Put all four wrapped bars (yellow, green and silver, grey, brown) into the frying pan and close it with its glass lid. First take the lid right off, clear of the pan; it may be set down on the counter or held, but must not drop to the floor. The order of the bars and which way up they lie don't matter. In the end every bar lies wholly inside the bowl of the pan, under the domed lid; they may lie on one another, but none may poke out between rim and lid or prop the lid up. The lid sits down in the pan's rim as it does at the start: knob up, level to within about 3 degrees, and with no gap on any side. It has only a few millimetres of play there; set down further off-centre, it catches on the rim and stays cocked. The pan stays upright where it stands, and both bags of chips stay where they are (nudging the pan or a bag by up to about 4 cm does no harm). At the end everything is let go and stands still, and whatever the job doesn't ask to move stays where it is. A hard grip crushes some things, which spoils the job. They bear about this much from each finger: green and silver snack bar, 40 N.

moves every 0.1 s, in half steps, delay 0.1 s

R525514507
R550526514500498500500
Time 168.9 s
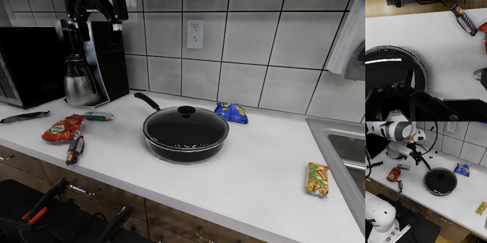C528 R454512360498600498409499542088e415426250

R588546526
R619560533501494499500
R640570539500494497500
R646572543500492497500
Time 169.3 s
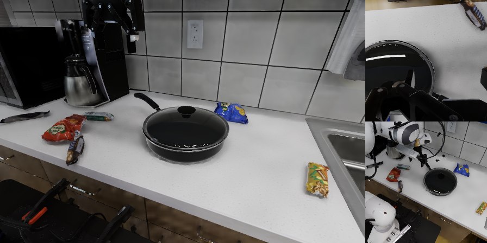C528 R464518362497600499409498542088e419424255

R649572546499492496500
R652570549499492496500
R642566547499492496500
R635562545499492496500
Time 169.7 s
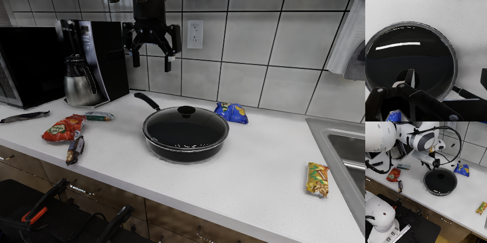C528 R483529367498600500408498539088e426422270

R614550540499494496500
R594540536500494497500
R564522529
R538510522
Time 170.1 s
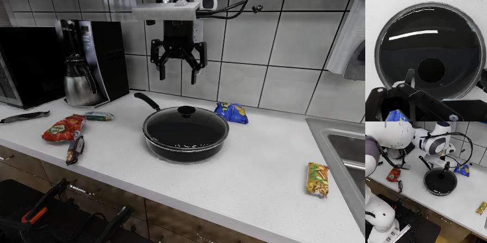C528 R498537371499600499407500537088e433422283

R520500517
R512494513
R509494510
R508494509
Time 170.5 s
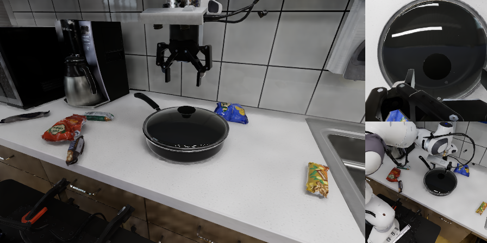C528 R501538373499600498407500536088e435423286

R508496506
R507498505
R504500502
hold
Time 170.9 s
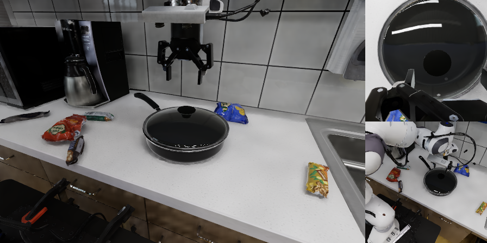C528 R502537373499600500407500536088e435423286

hold
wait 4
R503510503506512497500
R505520506512524495500
R508534506518538490500
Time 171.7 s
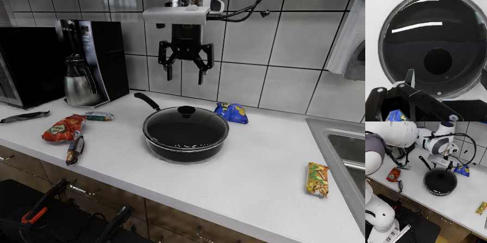C528 R503537375500600501407499538088e435423287

R505546503522550488500
R500550500522554486500
R497550500522554486500
R495546497518546487500
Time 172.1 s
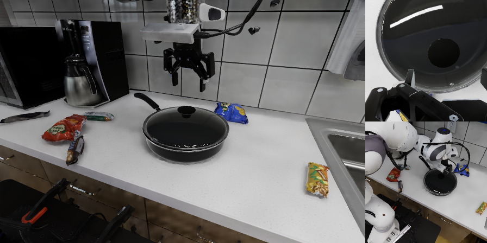C528 R506543377508599512418500557088e436423287

R495542497515540487500
R495542497511532488500
R496544496509528489500
R495554494506520492500
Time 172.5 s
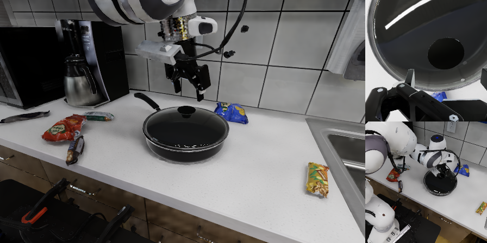C528 R507549378517597517431499572088e436424289

R493566493505516493500
R492564494502510496500
R490556495500506497500
R490536495
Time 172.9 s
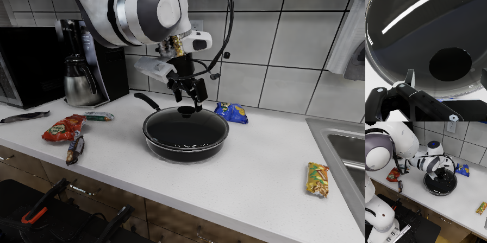C528 R507558378521596518436499577088e439425294

R492518497
R493506495
R493500495
R492500494
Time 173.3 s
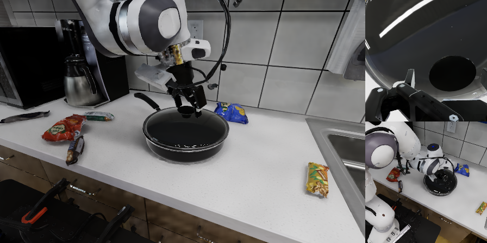C528 R507561378521596518437500577088e440426297

R492500494
R490500495500500500460
R490500495500500500460
R493498495500500500460
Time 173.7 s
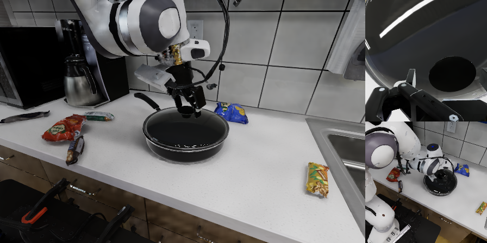C528 R506561378522596518437500578080e440426296

R496496496500500500460
R499496496500500500460
R500496492500500500460
R500496492500500500460
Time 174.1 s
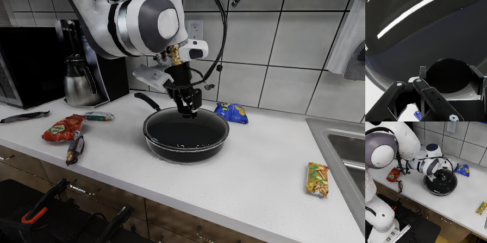C528 R506562378522596518437500578059e440426296

R500496494500500500460
R500496494
R500496497
hold
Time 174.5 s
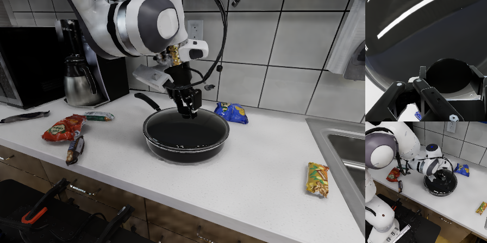C528 R506561377522596518437500578059e440426296

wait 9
R501478501
R501458501
R508424503
R514398506
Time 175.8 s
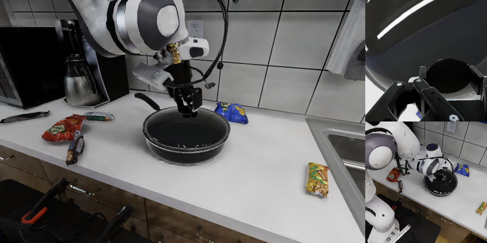C528 R506560377522596518437500578059e439425294

R556400514
R595414522
R632446530
R655476535
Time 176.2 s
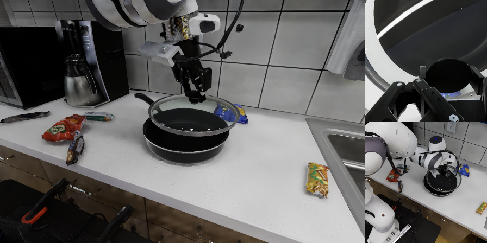C528 R513546376522596518437500578059e437424288

R665500543
R672516550
R673522557
R674524559
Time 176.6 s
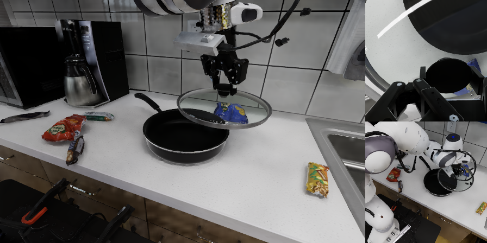C528 R535542376523596519438499578059e443426294

R674522562
R675520563
R674522564
R672522566
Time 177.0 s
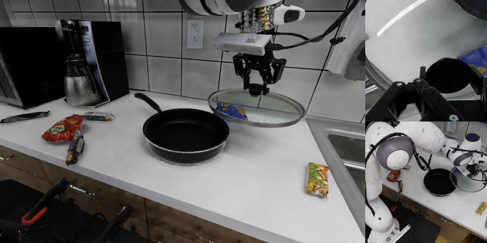C528 R559542378523596517438501578059e455434304

R673526567
R672528569
R665536567
R657544566
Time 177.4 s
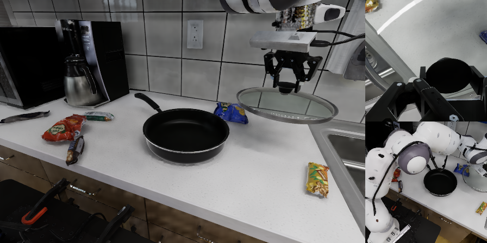C528 R582540381524596516438502578059e468446311

R628568565504498504490
R604590562504496504490
R568622557505496503490
R543644553505496503490
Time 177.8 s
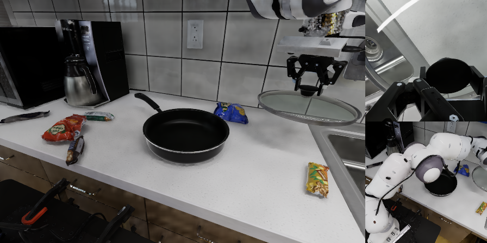C528 R600545383523596515438503579059e480462316

R522644548505498503490
R515632543507498502490
R512604540508498500490
R511582536510498499490
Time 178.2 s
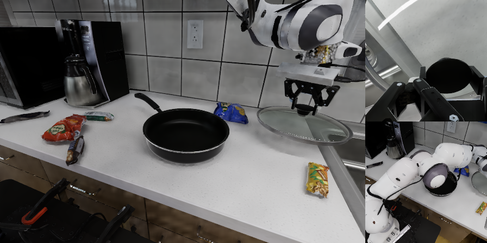C528 R602562385521597514438503578059e486474318

R510566534510498499490
R508562533510498499490
R505552533510498499490
R504544531510500499490
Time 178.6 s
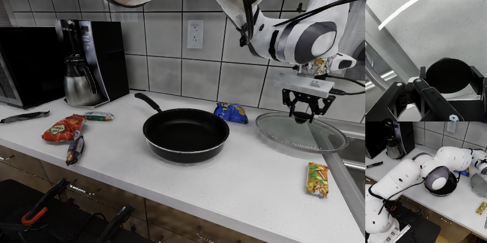C528 R603568385522597514437503578059e487478319

R504538531508500500490
R503534530508500500490
R503532530508500500525
R501534528508500500525
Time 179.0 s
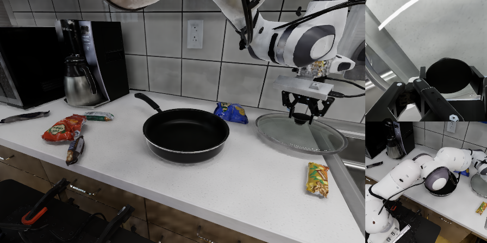C528 R604569386522596515437503578059e487479319

R503532524507500502525
R499532514504498502517
R497532503501498501507
R496526498
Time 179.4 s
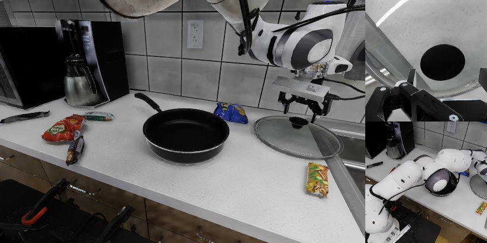C528 R604571389522596518437500578084e488482320

R497514497
R496502498
R497494500
R497494500
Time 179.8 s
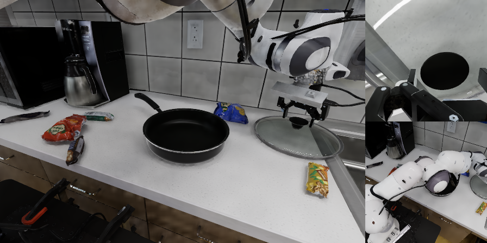C528 R604574389522596518437500578083e489484320

R496496498
R495498497
R495498497
R495498497
R495498497
R495498497
R495498497
R495498497
R495498497
R495498497
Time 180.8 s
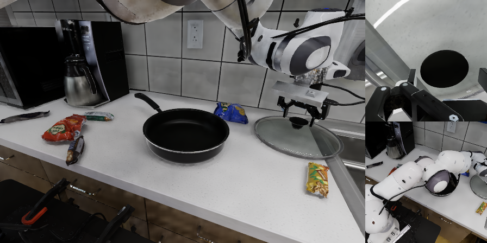C528 R604574389522596518437500578083e489484320

R496500498
hold
hold
hold
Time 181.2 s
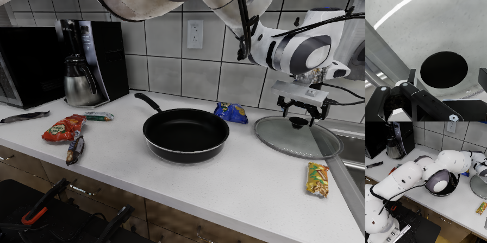C528 R604574389522596518437500578083e489483320

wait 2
R500472500
R501444499
R494414476497498503500
R484398450494494508500
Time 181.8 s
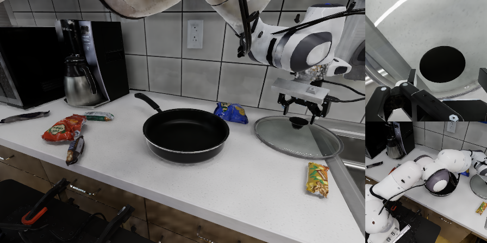C528 R604570390523596519437500577083e488480319

R470418404488490514500
R460446369485486516500
R453476346483482518495
R448498337482480519495
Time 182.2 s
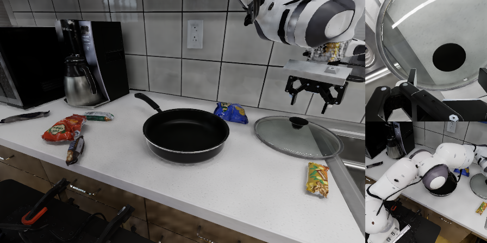C528 R602558379518597517433500574083e486469315

R442504337481480517494
R442504340481480517500
R443500344481480517500
R446498347481478515500
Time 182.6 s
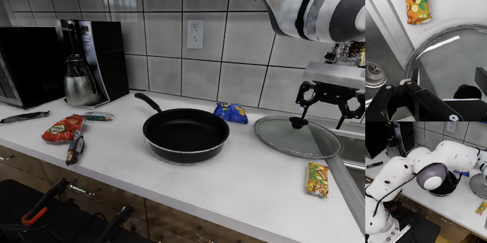C528 R596559356508599510426499567076e484458307

R455510363482480513500
R461526379484484512500
R472550412488488508500
R483570440488492505500
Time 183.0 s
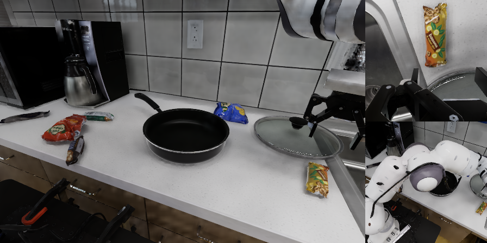C528 R589562337501600504420498560076e482452302

R497570467493494501500
R512566484495496497500
R523546493496498496500
R527528497497500494500
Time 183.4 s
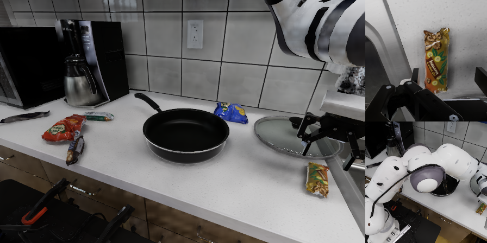C528 R584571331497600501418497557076e482453301

R531514499497500494500
R531506499497500494500
R528504499497500494500
R528504499497500494500
